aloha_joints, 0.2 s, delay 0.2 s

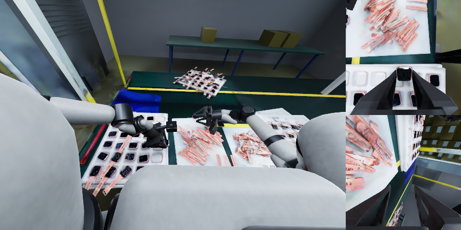R joints -11 39 -11 -96 -68 -67 -9, 499 -95 107, 22 87 -44, 2 45 89, 56. L joints -69 66 -95 -125 32 22 -27, 328 81 107, 1 -51 -86, -100 -6 2, 36. Torso joints 526. Base. Camera 60 56 567, 70 -2 -71, 1 -100 4
[-1.205, 1.160, -1.656, -2.180, 0.560, 0.384, -0.463, 0.40, -0.189, 0.688, -0.195, -1.683, -1.187, -1.163, -0.154, 0.62, 0.526, 0.000, 0.000, 0.000]

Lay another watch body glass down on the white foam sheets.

[-1.150, 1.177, -1.601, -2.118, 0.572, 0.215, -0.508, 0.28, -0.105, 0.702, -0.165, -1.752, -1.170, -1.156, -0.063, 0.63, 0.526, 0.000, 0.000, 0.000]
